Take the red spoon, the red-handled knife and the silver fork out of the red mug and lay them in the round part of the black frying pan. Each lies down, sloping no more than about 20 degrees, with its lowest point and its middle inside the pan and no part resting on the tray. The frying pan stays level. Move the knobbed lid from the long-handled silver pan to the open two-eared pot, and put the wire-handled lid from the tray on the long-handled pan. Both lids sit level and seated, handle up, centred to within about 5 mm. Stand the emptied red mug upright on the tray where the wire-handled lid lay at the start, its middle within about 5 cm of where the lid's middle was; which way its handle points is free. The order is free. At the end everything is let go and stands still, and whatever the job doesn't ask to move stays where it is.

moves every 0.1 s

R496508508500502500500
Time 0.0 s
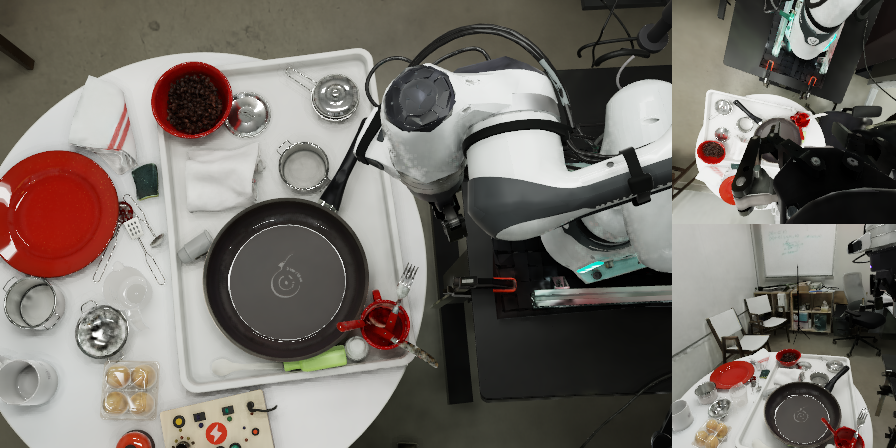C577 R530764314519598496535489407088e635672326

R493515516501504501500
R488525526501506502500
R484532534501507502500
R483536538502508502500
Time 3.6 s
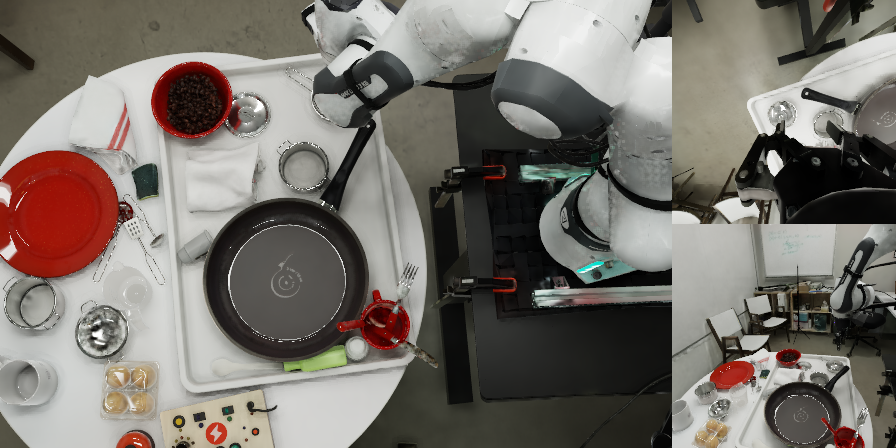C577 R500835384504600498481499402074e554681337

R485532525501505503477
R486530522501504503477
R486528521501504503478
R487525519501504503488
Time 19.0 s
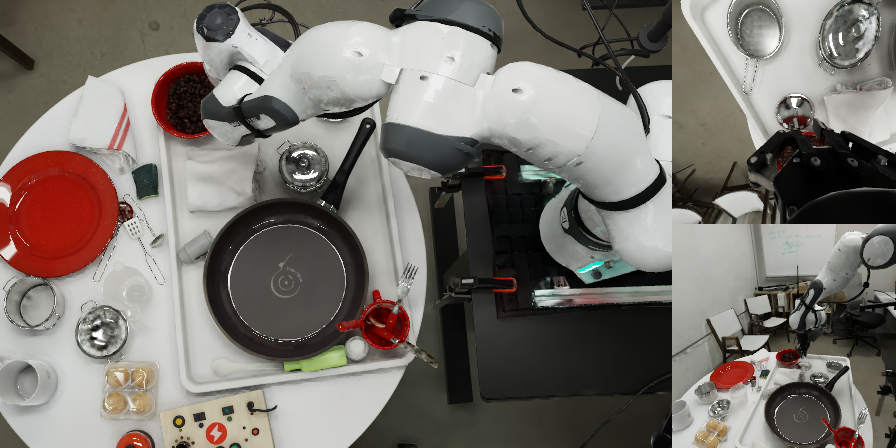C577 R449858386500600500472500404031e526718338

R495512511
R496510509
R498509507
R499508506
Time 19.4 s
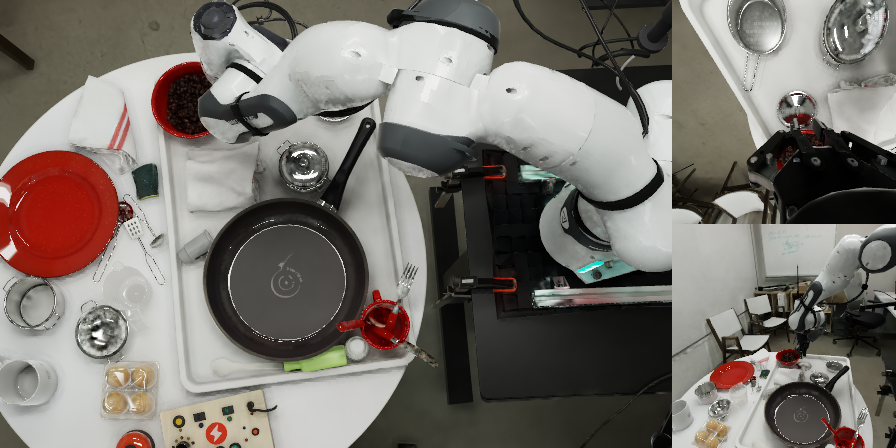C577 R448859387500600500472500404031e525720339

R500507505
R501506505
R501506505
R501506504
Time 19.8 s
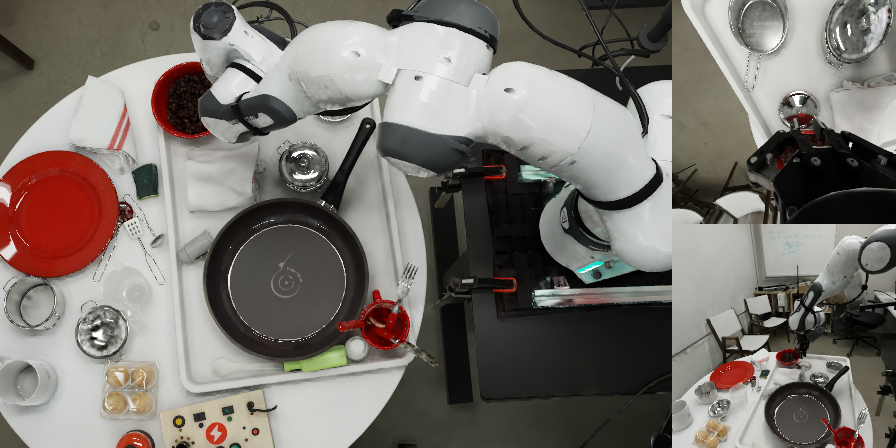C577 R448860388501600501472501404031e525721340

R500504502
R499503500
R498501498
R498499498
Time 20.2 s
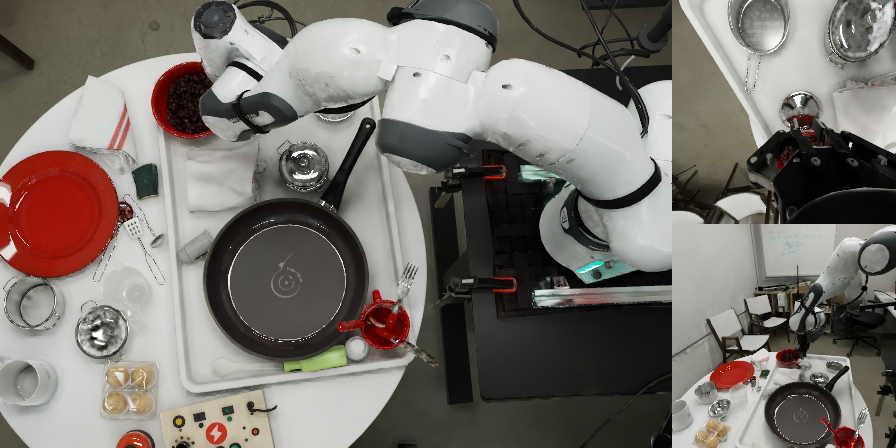C577 R448861389501600500471500404031e525722341

R499499498
hold
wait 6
R502510500
R502518500
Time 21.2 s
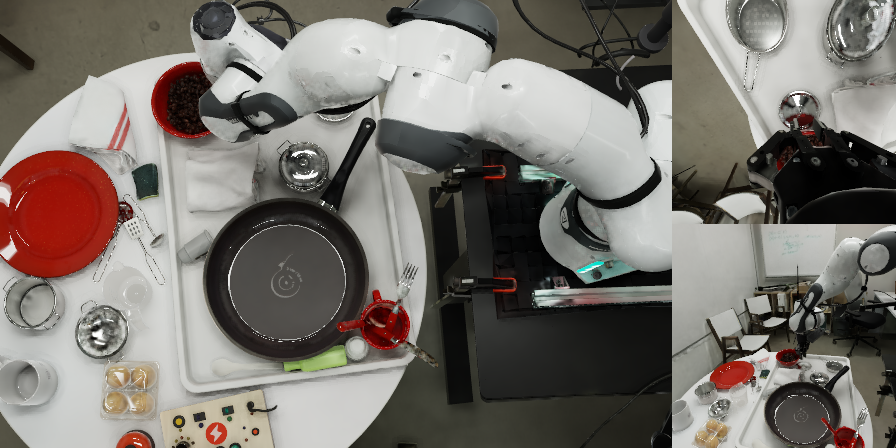C577 R448862388501600500471500404031e525722341

R502519500
R500523501
R496522503
R494521504
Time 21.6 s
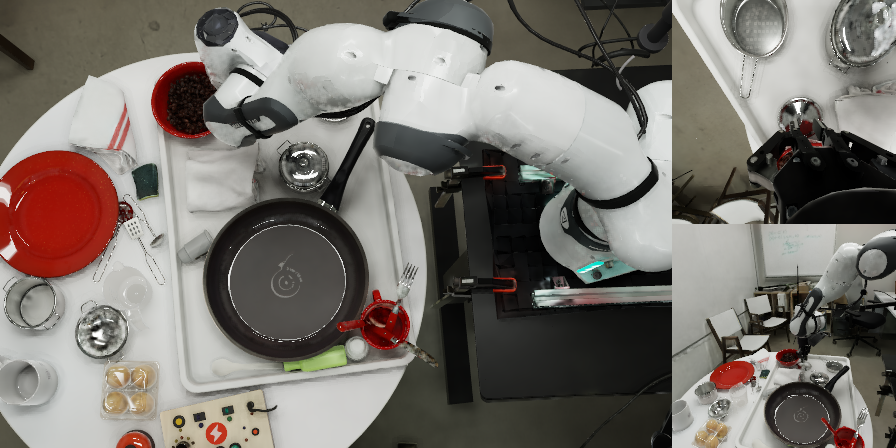C577 R450867387503600499471500404031e524725341

R492519504500500503500
R492517504501500503500
R492514504501500503500
R492513504501500503500
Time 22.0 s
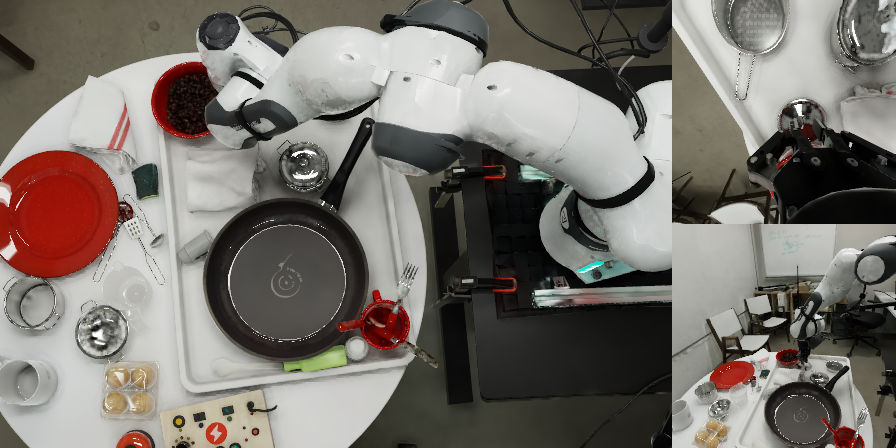C577 R450871388503600499471500404031e524728342

R492512503501500503500
R493511503501500503500
R493510504501500503500
R493508504501500503500
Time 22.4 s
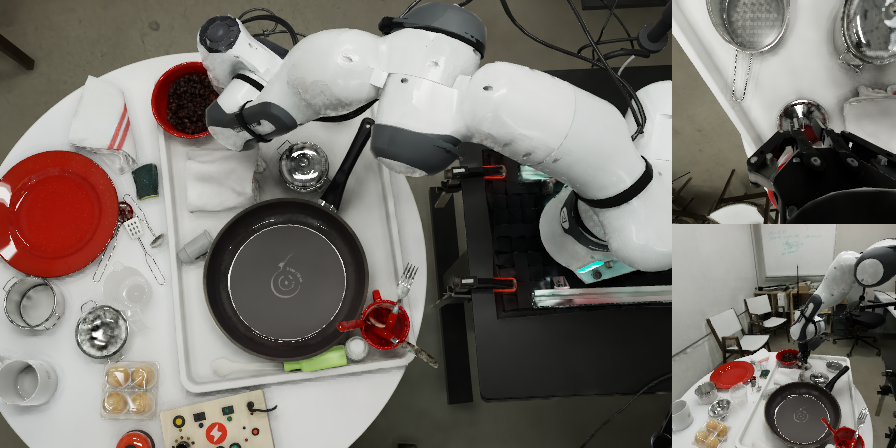C577 R450873388503600499471500404031e523730342

R493506504501500503500
R493505503501500503500
R493504503501500503500
R495504502
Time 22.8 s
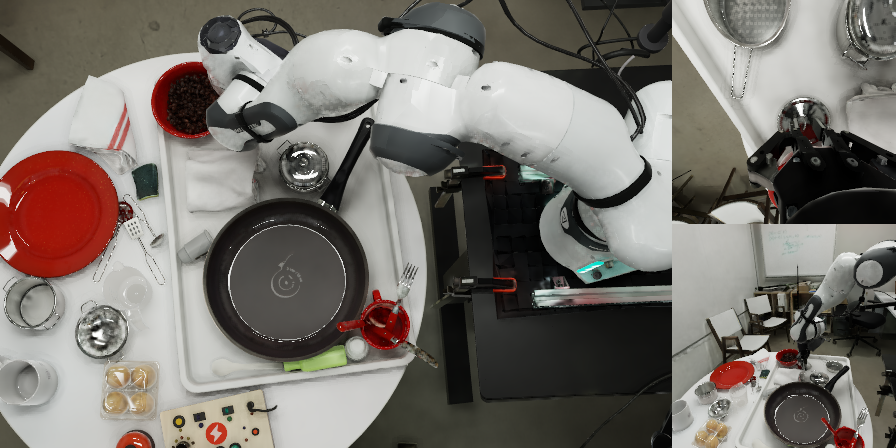C577 R449874388502600500471500404031e523731343

R497503501
R498501500
hold
hold
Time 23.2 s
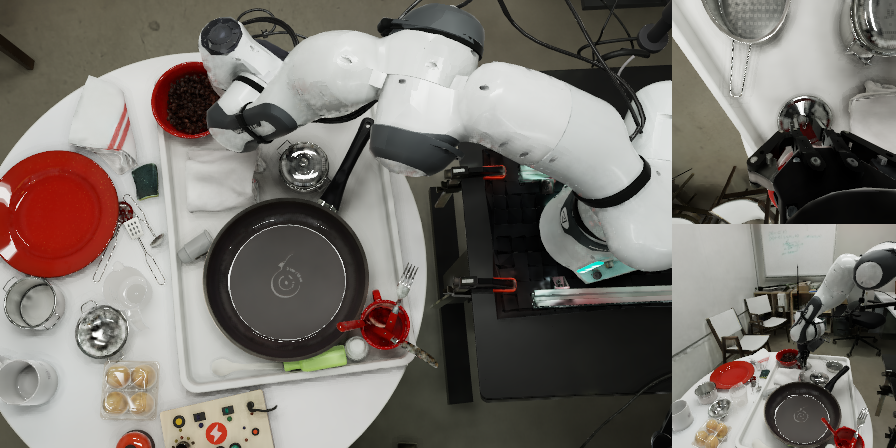C577 R448875389501600500471501404031e523732343

hold
hold
hold
hold
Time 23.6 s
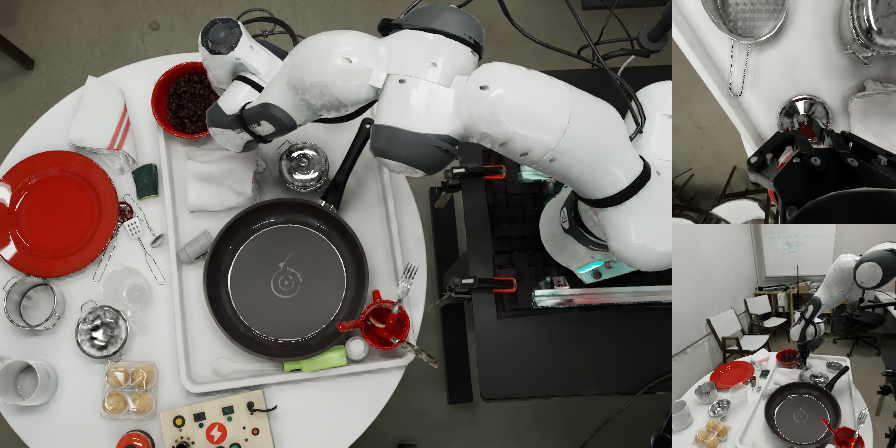C577 R448875389500600500471500404031e523732343

R501500499499499500468
R501500500499499500468
R501500500500499500472
R501500500500500500483
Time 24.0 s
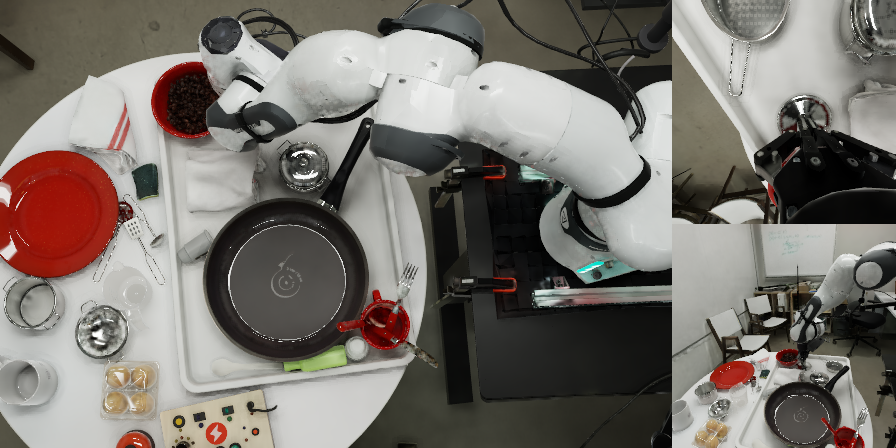C577 R448875389500600500472500404005e523732343

R501499500500500500493
hold
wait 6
R510492500
R520485500
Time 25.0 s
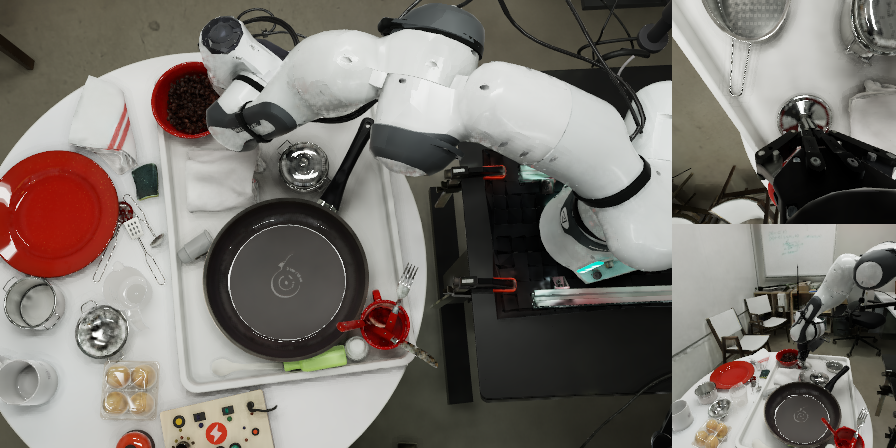C577 R448875389500600500472500404002e523731343

R531476500
R538469499
R542462499
R545459499
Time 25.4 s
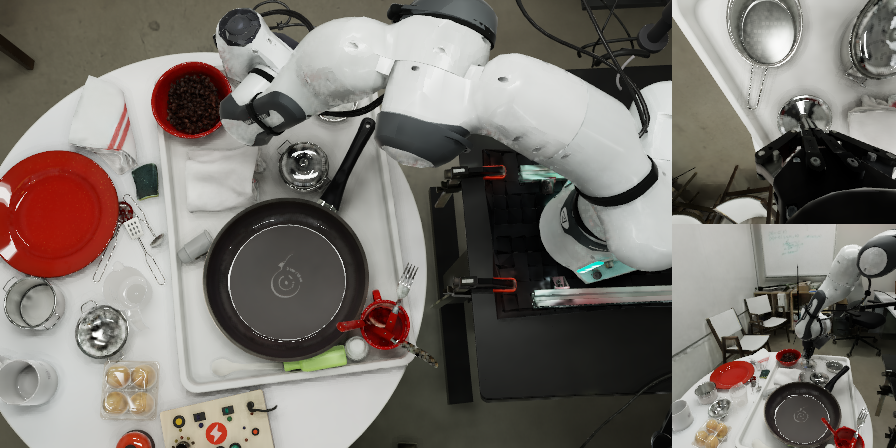C577 R455870390500600501472500404002e525724343

R541461501
R538465502
R527475501
R517484499
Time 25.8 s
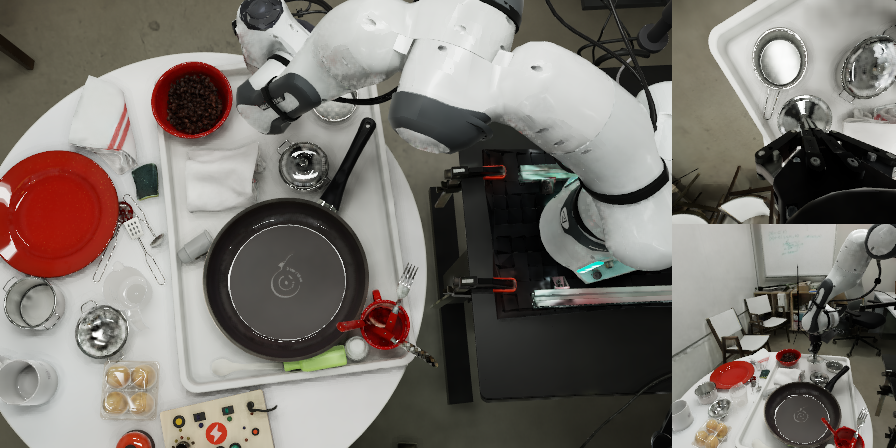C577 R465861392500600500472500404002e530713344

R509491498
R505495497
R502496498
R501496498
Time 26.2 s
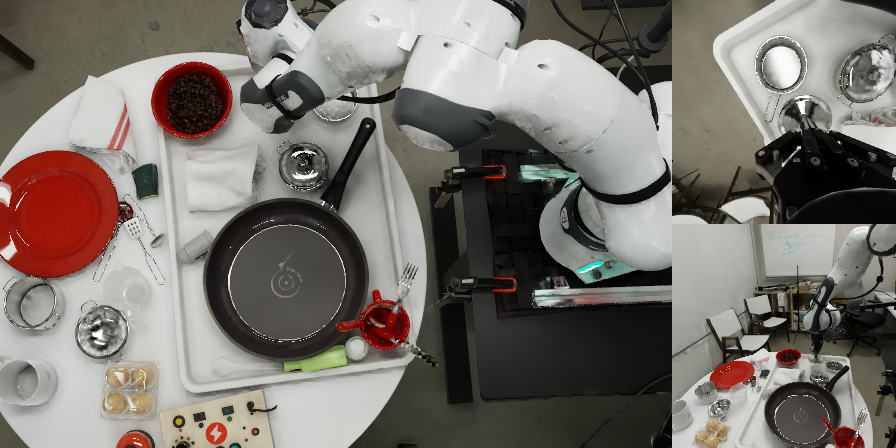C577 R467860392500600499472500404002e531711344

R501496499
R500496499
R500497499
hold
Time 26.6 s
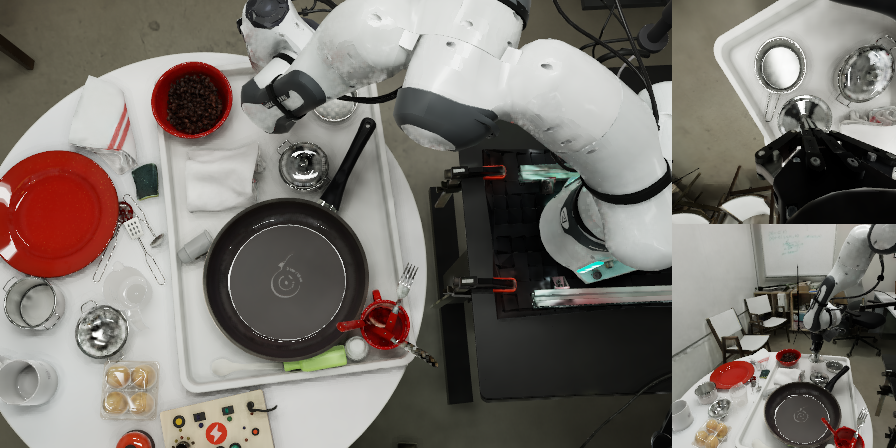C577 R467859391500600500472500404002e531710344

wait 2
R501501502
R501501502
R500501502
R500501502
R500501502
hold
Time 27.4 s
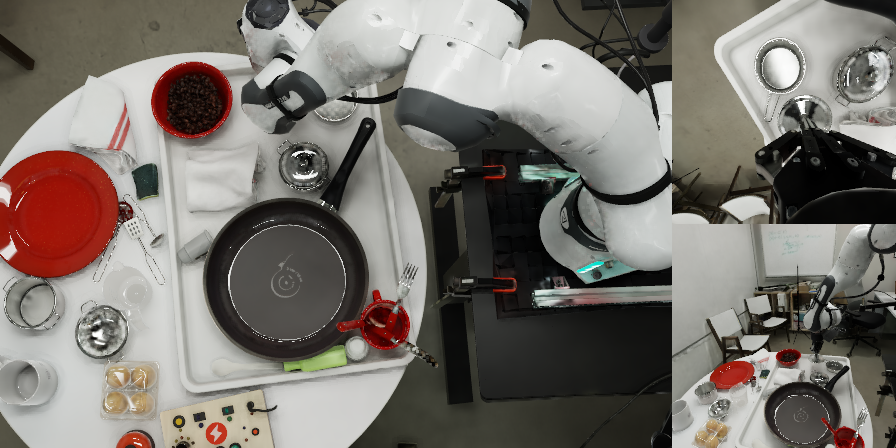C577 R467859391500600500472500404002e531710344

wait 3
R511501502
R523502504
R537502507
R546500507
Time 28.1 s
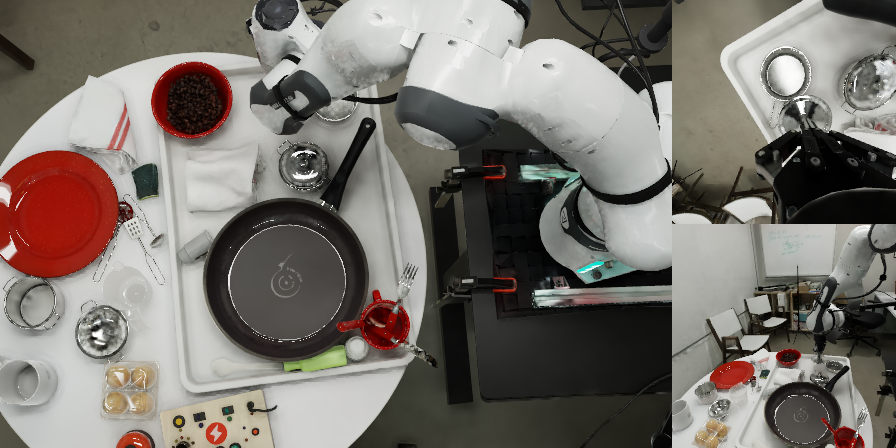C577 R473861393501600501471502404002e532709344

R547497507
R545496505
R538497501497500501498
R530498498497499502498
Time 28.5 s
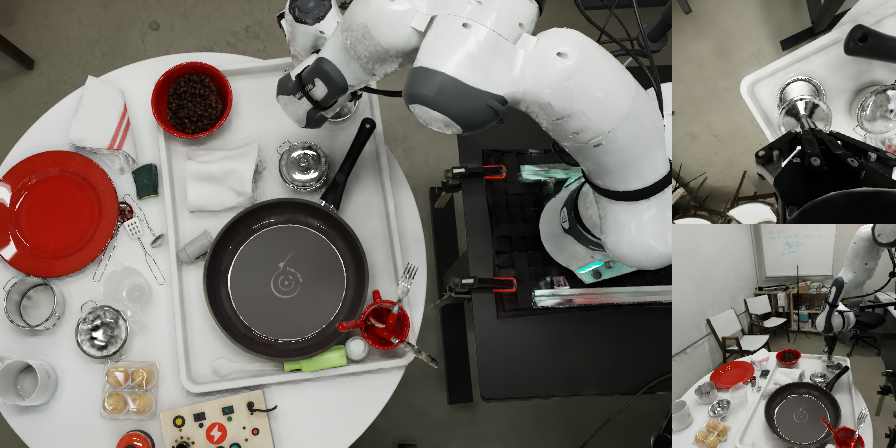C577 R487862397502600502471502404002e535706348

R521502496497499502498
R514504495498499502498
R509506495
R504504495
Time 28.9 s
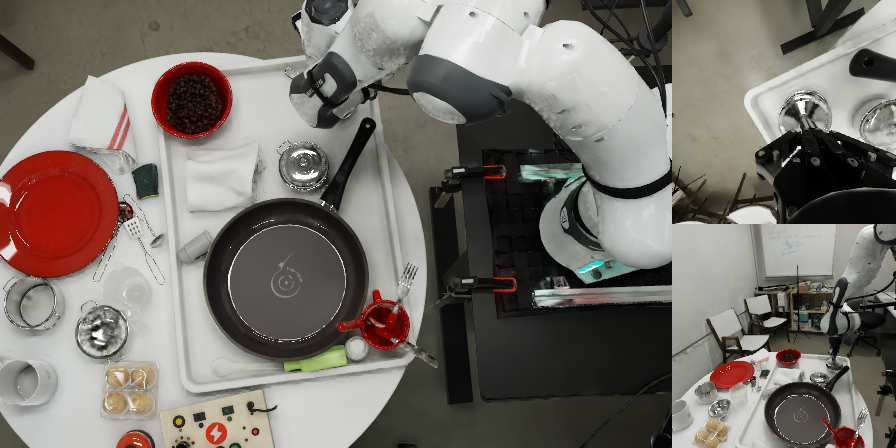C577 R492864397502600501471502404002e536705350

R501505496
R500506497
R500508498
R500510498
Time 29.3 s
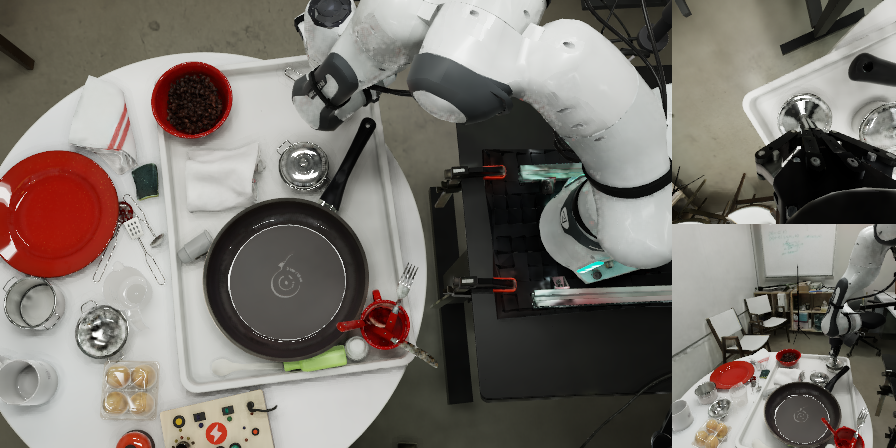C577 R493864396502600501472502404002e536706350

R500511498
R499510499
R498509499
R497507499
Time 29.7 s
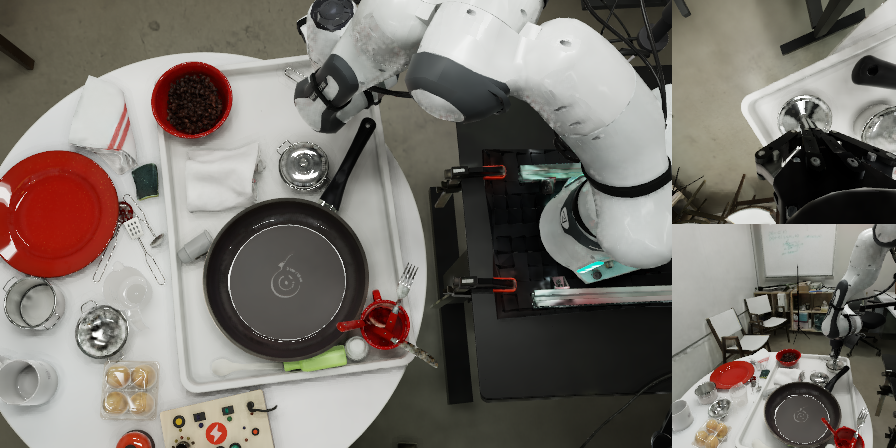C577 R494866395502600501472502404002e536707351

R496506500
R496505500
R496504500
R496504500
R495504500
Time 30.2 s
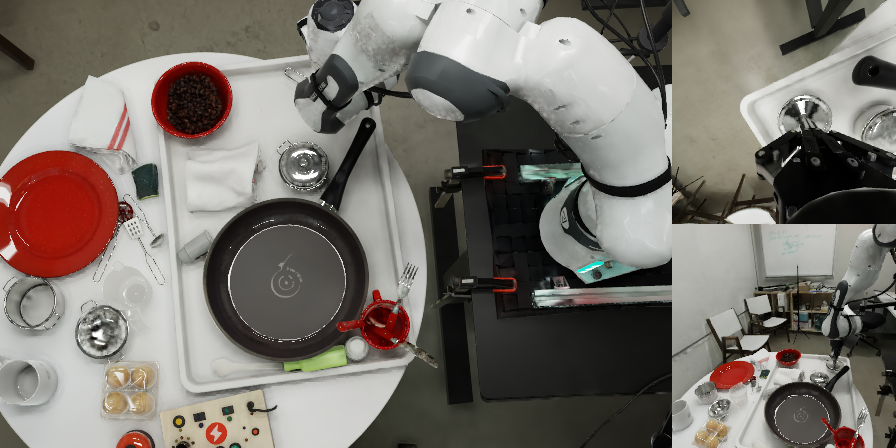C577 R494867395502600501472501404002e536707351

R496504501
R496503501
R497502502
R497501501
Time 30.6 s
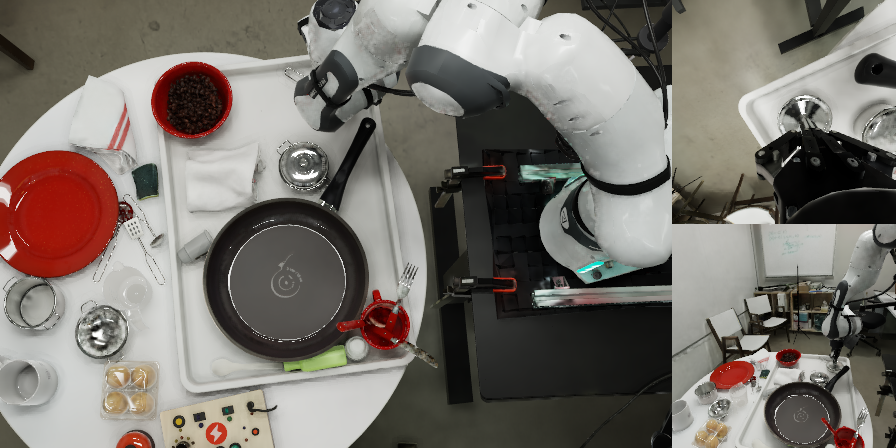C577 R493868395500600500472500404002e536708353

R498501500
hold
hold
hold
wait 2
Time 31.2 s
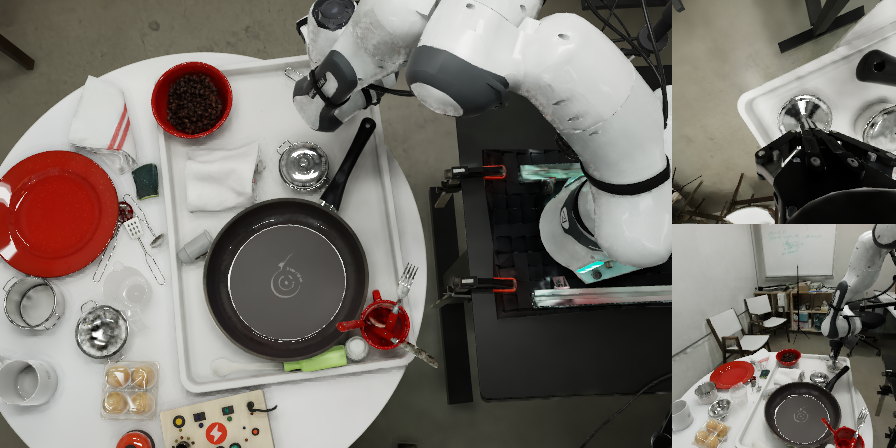C577 R493868395500600500472500404002e536708353

R501499500500500500528
R501499500500500500528
R501499500500500500525
R501499500500500500515
